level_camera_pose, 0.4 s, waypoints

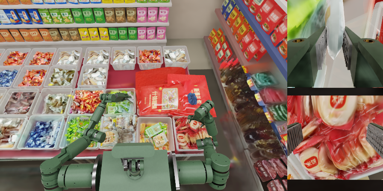R 406 1187 509, 2 100 5, 92 0 -40, 82. L -140 1290 823, 51 74 45, 73 -65 23, 19. Camera 1403, 0 83 55, 100 0 0
R601797377502600505592500460082 L465822456551574545573435523019

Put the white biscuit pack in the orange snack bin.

R601797377502600505592500460085 L462801451552575541576437518017
